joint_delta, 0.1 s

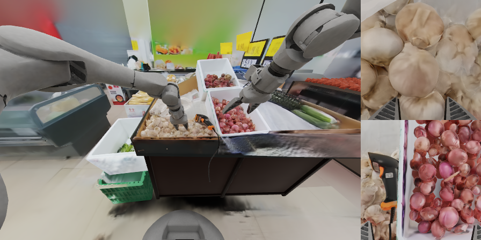R joints 123 -63 -156 -122 165 -42 -54, 505 -264 233, 51 2 -86, 3 -100 0, 119. L joints -64 29 122 -98 -162 16 46, 618 9 41, 43 -17 -89, -10 -99 14, 55. Base. Camera 46 24 474, 84 0 -54, 0 -100 0

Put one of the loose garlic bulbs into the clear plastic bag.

L500500500500500500501493 B500500500
